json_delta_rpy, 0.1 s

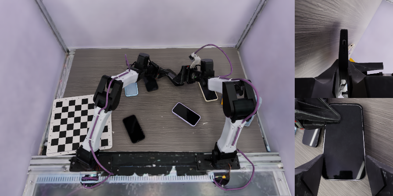R 457 -156 64, 59 65 -47, 44 -75 -49, 72. L 515 -85 44, 42 -75 -51, 44 -33 84, 11. Camera -162 16 953, 48 1 -87, -1 -100 -2

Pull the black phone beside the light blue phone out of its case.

{"right": {"grip": 0.65}, "left": {"grip": 0.00}}
